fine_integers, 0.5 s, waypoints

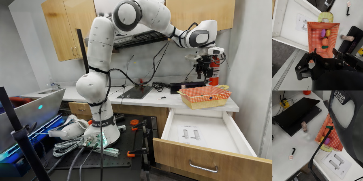R 632 225 380, 1 17 -99, -13 98 16, 72. Camera 268 -541 573, -11 96 -27, 99 8 -13
63227,22503,37996,-1955,31020,2581,7231

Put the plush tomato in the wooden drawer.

64677,24626,37402,-1799,31357,3309,7222
